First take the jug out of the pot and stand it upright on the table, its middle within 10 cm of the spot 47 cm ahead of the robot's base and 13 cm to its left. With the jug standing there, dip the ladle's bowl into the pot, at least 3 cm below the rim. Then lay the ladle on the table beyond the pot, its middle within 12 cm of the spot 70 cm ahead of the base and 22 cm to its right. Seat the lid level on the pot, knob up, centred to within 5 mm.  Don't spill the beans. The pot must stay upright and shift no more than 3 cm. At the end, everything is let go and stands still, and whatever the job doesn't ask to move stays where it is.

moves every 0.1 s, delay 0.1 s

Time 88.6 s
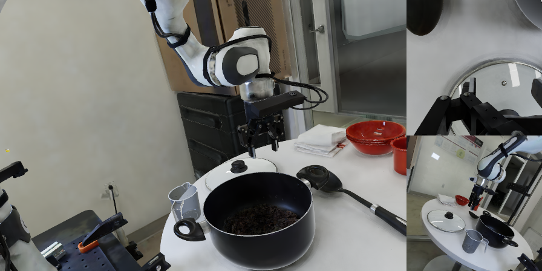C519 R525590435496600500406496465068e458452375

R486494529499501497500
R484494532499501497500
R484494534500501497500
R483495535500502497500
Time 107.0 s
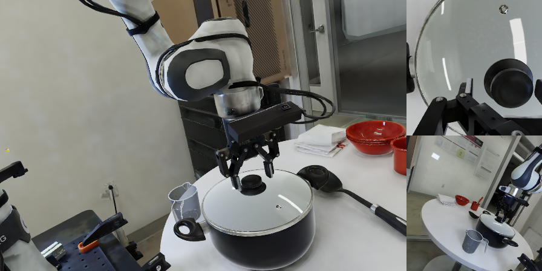C519 R511582386502600500406502466072e445428354

R493424497500500502511
R491419496500500502505
R489440496
R489464496
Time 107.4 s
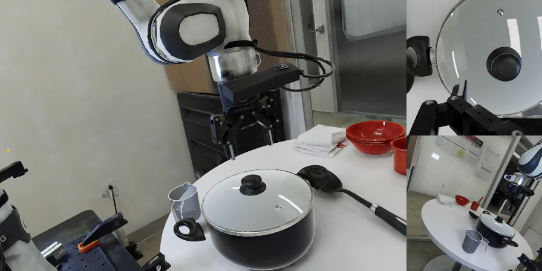C519 R513563386502600501406502466084e434421347

R489485496
R490498496
R493502496
R495501497
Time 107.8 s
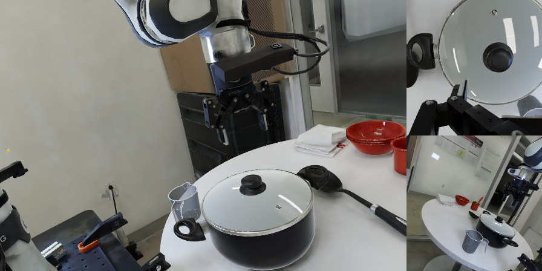C519 R511557386502600501406502466084e428418343

R497499498
R498498499
R500498500
R501498501
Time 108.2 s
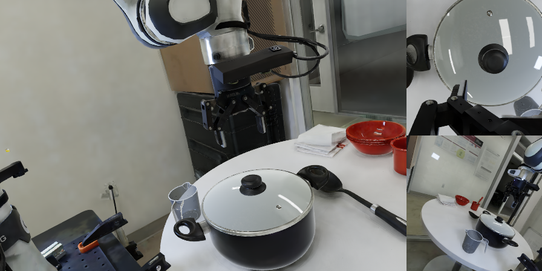C519 R510557385500600500406500466084e428418343

R501497501
R501497501
R501498501
hold
hold
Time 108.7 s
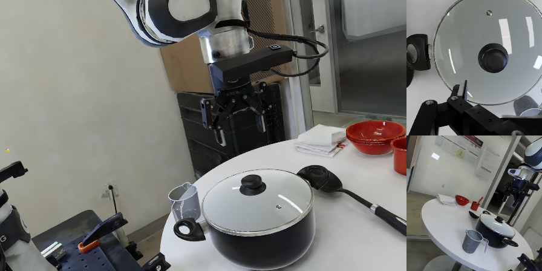C519 R510557385500600500406500466084e428418343

hold
hold
hold
hold
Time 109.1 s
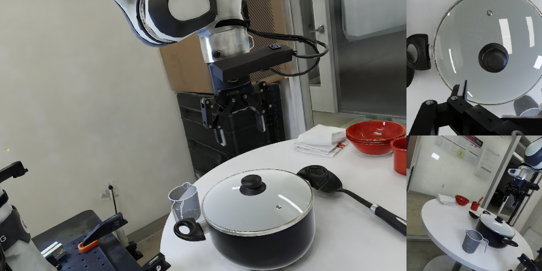C519 R510556385500600500406501466084e428418343

hold
hold
hold
hold
